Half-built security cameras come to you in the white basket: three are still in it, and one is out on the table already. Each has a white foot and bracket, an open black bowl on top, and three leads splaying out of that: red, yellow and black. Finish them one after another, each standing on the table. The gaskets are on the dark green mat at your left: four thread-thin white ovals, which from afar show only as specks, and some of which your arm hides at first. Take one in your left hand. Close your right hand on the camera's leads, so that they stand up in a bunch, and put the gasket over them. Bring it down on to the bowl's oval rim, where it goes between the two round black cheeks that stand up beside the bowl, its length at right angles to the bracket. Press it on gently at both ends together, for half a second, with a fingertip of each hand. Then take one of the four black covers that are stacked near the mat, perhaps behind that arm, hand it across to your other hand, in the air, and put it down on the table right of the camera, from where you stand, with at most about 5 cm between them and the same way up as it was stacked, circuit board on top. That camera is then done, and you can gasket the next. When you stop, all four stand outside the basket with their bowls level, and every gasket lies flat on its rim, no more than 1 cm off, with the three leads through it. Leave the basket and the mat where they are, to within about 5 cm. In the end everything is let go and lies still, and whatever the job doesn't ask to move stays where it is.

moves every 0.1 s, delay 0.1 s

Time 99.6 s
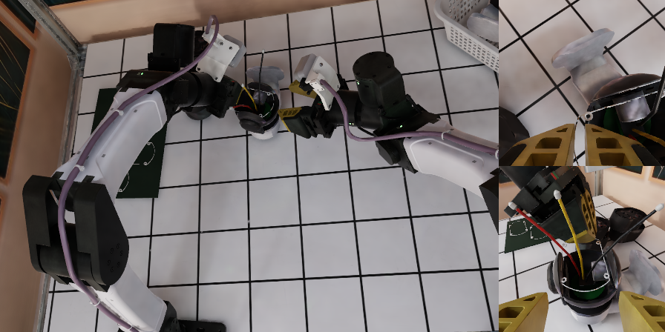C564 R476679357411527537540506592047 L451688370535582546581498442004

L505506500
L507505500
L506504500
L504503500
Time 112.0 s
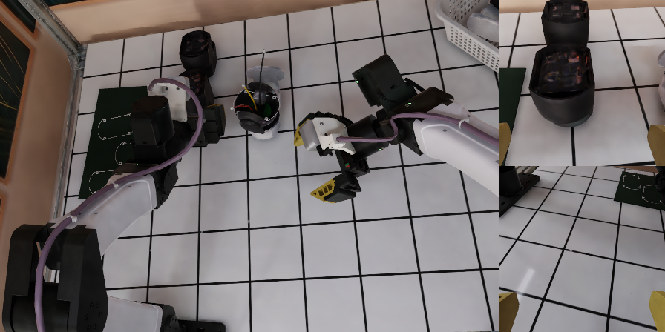C564 R483685326414546480475495597089 L428694365505557582600499495091

R505485491494497503500 L489483506509494500500
R505485491494498503500 L490484505508494500500
R505485492494498503500 L492485505507495500500
R505488492494498503500 L494486504506497500500
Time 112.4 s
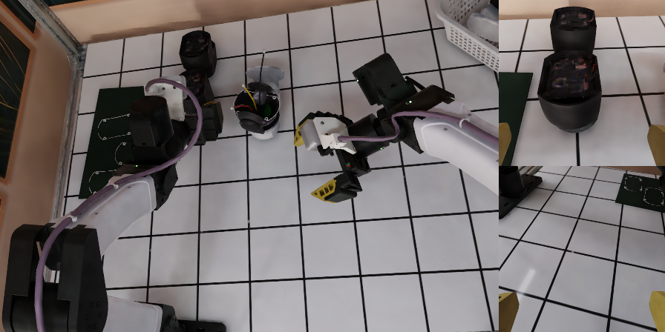C564 R484684325414545478474496596089 L427692366502554584600499498091

R504489493496499502500 L497488503505498500500
R502492494497499501500 L499491501503499500500
R501494495 L500496500
R501494497
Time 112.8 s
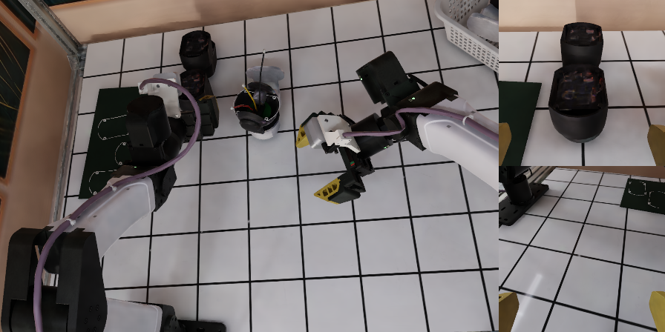C564 R485683324413543475473500596089 L425689367499549587600500501091

R500494499 L502502499
R500495500 L502502499
R499498501 L502502499
L502502499
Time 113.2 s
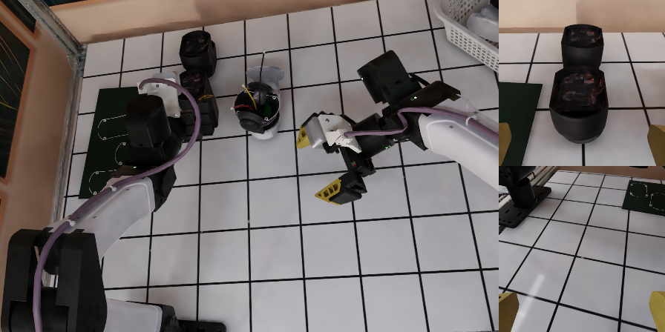C564 R485681323413543475472500596089 L425689367499549587600500501091

L501502499
L501502500
hold
L501501499
L501501500
hold
R500502501
hold
L500510499
L499519499499502500500
L499531501
L499537505500503500500
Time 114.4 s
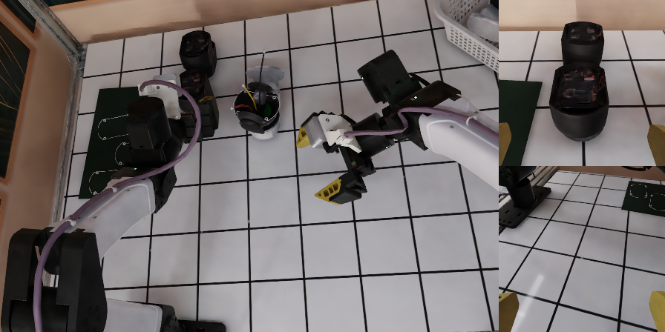C564 R485681323413542475472500596089 L425691367499550587600500501091

L498532507501503500500
L499519513503503500500
L501507518505503500500
L502504520505503500500
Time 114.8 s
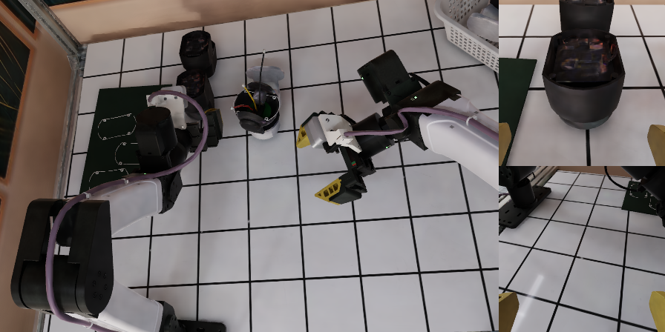C564 R485681323413542475472500596089 L424702367500553585600499501091

L502501520504503501500
L501496521505503501500
L501494521505503501500
L501496520505502501500
